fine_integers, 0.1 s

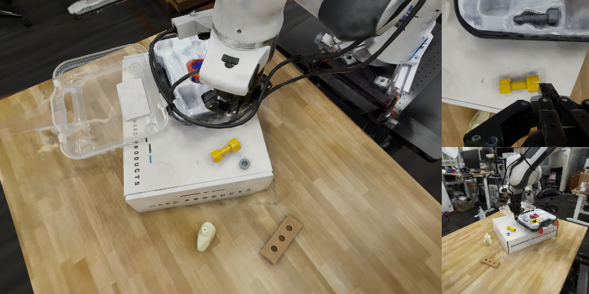R 596 -59 214, 2 -2 -100, -95 31 -3, 0. Camera 807 147 650, -30 -35 -89, -76 65 0
59612,-5872,21445,-18460,25364,-487,0

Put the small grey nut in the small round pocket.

60107,-4425,21471,-18397,25511,-319,4038
